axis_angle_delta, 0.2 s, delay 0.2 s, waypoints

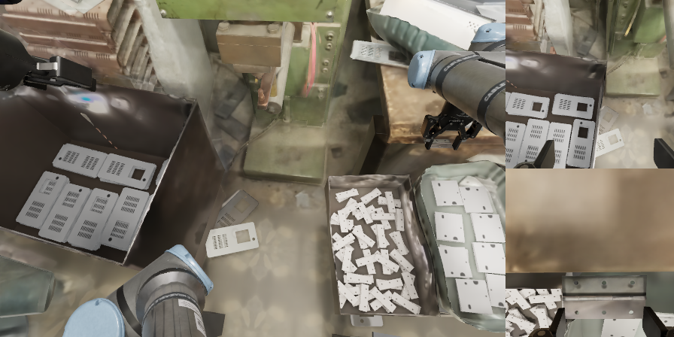R 582 -419 6, -35 -2 -93, 8 -100 -1, 71. L 371 372 425, 48 3 -88, 4 -100 -1, 87. Camera 81 -16 771, 43 15 -89, 15 -98 -9

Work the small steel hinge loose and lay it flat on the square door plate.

right position: 0.9 0.1 -0.7; rotation: -0.09 0.99 0.06 8.2; gripper: 3.1
